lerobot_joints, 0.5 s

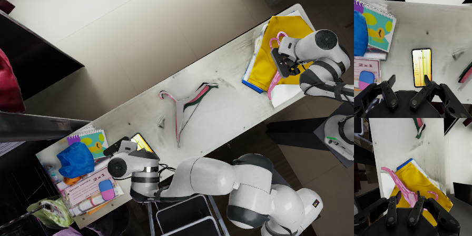R joints 6 -12 -2 -152 4 143 -71, 427 -195 152, 6 6 -100, 95 -30 4, 53. L joints 1 36 32 -104 -24 132 53, 557 565 68, -1 -1 -100, -15 -99 1, 89. Camera 514 331 1472, 3 -3 -100, -68 -74 0
{"right_j1.pos": 6.3, "right_j2.pos": -12.5, "right_j3.pos": -1.6, "right_j4.pos": -151.9, "right_j5.pos": 4.0, "right_j6.pos": 142.6, "right_j7.pos": -71.2, "right_grip.pos": 59, "left_j1.pos": 1.4, "left_j2.pos": 35.6, "left_j3.pos": 31.7, "left_j4.pos": -104.2, "left_j5.pos": -23.8, "left_j6.pos": 132.1, "left_j7.pos": 53.1, "left_grip.pos": 99}

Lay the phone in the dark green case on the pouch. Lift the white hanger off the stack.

{"right_j1.pos": 14.7, "right_j2.pos": 9.1, "right_j3.pos": 7.2, "right_j4.pos": -126.5, "right_j5.pos": -1.8, "right_j6.pos": 135.0, "right_j7.pos": -59.8, "right_grip.pos": 50, "left_j1.pos": -4.3, "left_j2.pos": 31.7, "left_j3.pos": 32.8, "left_j4.pos": -110.2, "left_j5.pos": -22.7, "left_j6.pos": 134.7, "left_j7.pos": 44.8, "left_grip.pos": 99}
